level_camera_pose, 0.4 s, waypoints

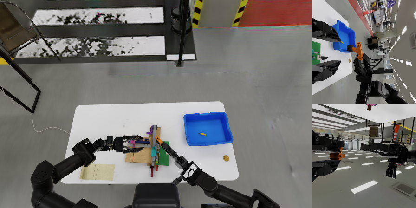R 18 1054 326, -71 -17 69, 8 -98 -16, 18. L -105 1079 343, 98 17 9, 8 12 -99, 47. Camera 1339, -2 87 49, 100 2 0
R505764332429483569508402484018 L474770336598517509508512401047

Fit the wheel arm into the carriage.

R497764329430475567513403478000 L477770338599512503500521402048
